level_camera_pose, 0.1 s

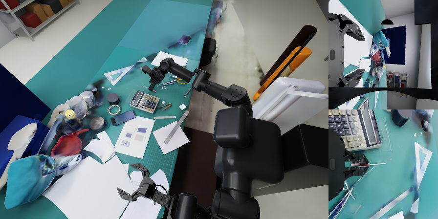R -107 1019 878, -30 93 20, 56 0 83, 13. L -202 824 148, -88 25 40, 42 0 91, 108. Camera 1037, 1 84 55, 100 -1 0
R473755469470593520556500583013 L450706287412525540542500591108

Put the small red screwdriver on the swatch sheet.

R474752469470594519555500584000
